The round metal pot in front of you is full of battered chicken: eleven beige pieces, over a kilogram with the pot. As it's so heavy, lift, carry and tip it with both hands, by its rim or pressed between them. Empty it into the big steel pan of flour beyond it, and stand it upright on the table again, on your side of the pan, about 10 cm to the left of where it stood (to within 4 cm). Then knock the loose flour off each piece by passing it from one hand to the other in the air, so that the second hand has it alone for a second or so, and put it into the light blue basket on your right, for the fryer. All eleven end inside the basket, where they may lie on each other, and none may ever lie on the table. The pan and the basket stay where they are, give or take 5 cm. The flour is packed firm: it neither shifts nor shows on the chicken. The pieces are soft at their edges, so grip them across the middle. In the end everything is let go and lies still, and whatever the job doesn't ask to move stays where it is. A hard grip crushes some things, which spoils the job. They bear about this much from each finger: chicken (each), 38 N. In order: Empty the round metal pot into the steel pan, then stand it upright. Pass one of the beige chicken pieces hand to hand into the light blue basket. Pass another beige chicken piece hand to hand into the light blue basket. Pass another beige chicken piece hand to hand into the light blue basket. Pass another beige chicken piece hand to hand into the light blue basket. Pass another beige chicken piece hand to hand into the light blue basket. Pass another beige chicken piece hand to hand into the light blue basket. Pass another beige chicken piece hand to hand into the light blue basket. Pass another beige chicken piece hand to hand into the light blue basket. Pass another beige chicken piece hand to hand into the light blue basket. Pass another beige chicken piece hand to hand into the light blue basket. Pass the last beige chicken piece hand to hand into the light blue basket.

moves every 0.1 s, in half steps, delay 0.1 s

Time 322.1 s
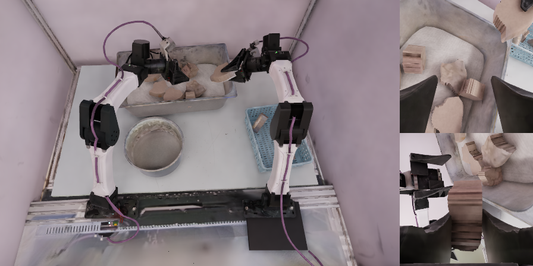C562 R530683415419548533545588482038 L486690422587533538547471417084

R568492433514494463490 L426544503474446533500
R567496430514494463490 L428544500474446533500
R565502426513496465490 L428544497472446532500
R564510425510496465490 L429544496471446531500
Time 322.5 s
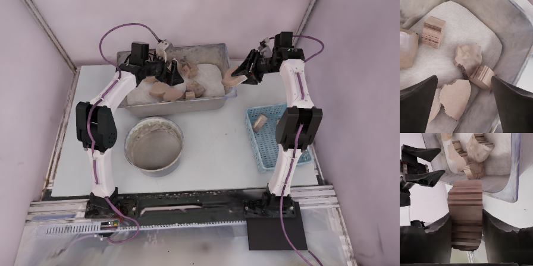C562 R540681408427557536558581491038 L478696423570550550568473432084

R564512428509496467490 L431540493471446531500
R565512431509496467490 L435532495473446530500
R565516431509496467490 L437524499476444530500
R563518427506496467490 L434526502478444531500
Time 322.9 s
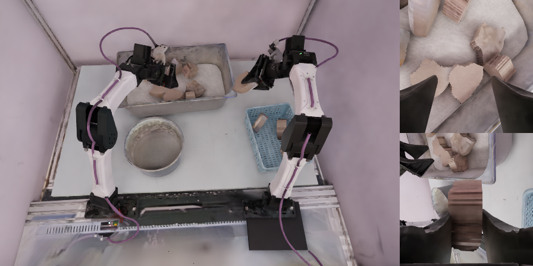C562 R549680399435565540569572496038 L470703422550567555584477451084

R561516426506494467490 L433536501475444531500
R561516426507494470490 L434552499472446532500
R561518426507494470490 L435564498471446531500
R559522424507496470490 L445560495474456526500
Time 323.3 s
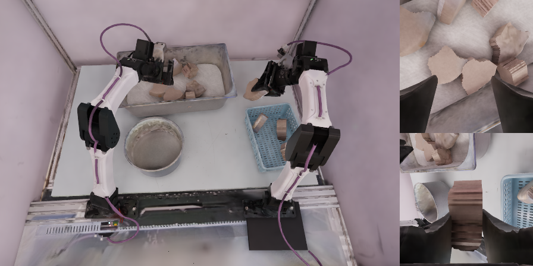C562 R559681391444570543578562501038 L463703423529576558595486471084

R557522425507496470490 L454548492480464520500
R555522424505496472490 L467532494488476513500
R555520427505496472490 L477520498494482508500
R557524428504496474490 L484516501496486505500
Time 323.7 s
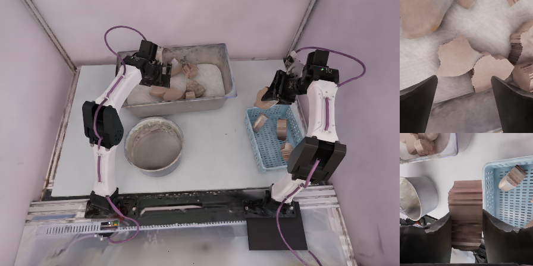C562 R569681380454574548586550505038 L458708421515583553598492484084

R554526428502496474490 L489514505498488503500
R537526442500494480490 L489514505498490503500
R530524448498494482490 L491514506498490503500
R524526453498494486490 L492514504498492503500
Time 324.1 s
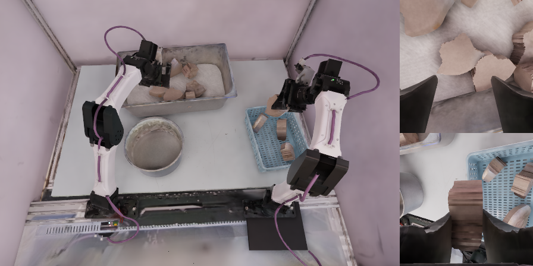C562 R576682374461576551591542507038 L458708421514583553599493486084

R525526452497496488490 L493512503498494503500
R526524454495498489490 L494506501
R514522463494498491490
R508522469493498493490
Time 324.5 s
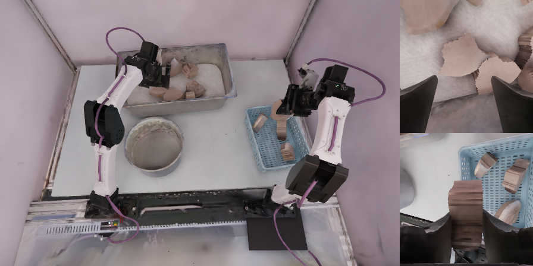C562 R580682369465577553593536510038 L457710422510584553599494489084

R507524470495498494490
R509524467494498495490
R512522467495500494490
R511520468495500494490
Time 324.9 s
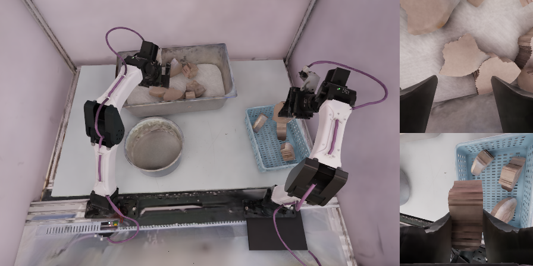C562 R581683367466578553594534510038 L457710422510584553599494489084

R507520470494500495490
R503520475492498497490
R501522478491500499490
R497522480491500499490
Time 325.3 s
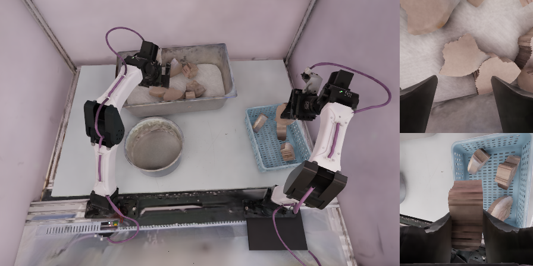C562 R583683366468578554594531511038 L457710422510584553599494489084

R497522480491500499490
R497522480493500500490
R496520482493500500490
R498516486493500500490
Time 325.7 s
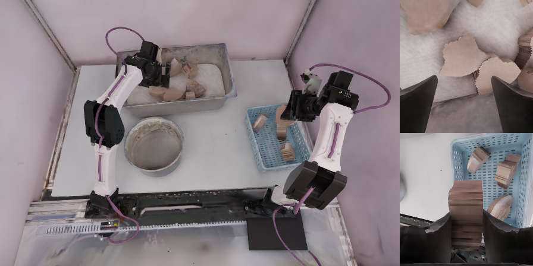C562 R583684365468578553594531511038 L457710422510584553599494489084

R500508493
R501504496
R500504497
hold
